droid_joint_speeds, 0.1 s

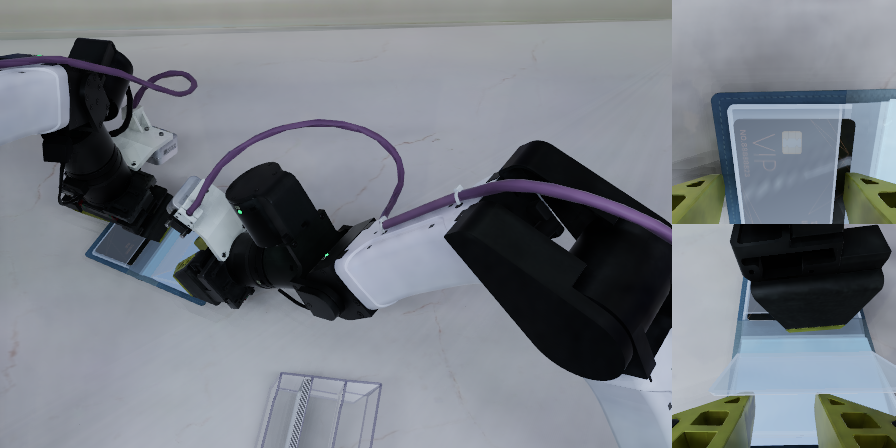R joints 50 125 70 22 -10 -6, 339 144 34, 39 74 -54, 88 -47 0, 32. L joints -9 120 85 -48 4 18, 406 229 13, 9 -7 -99, -45 -89 2, 63. Camera -98 -5 710, 58 -2 -82, -3 -100 0

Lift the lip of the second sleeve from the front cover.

[-0.01, 0.00, 0.01, 0.00, -0.01, 0.00, 0.67, 0.00, 0.00, 0.00, 0.00, 0.00, 0.00, 0.35]
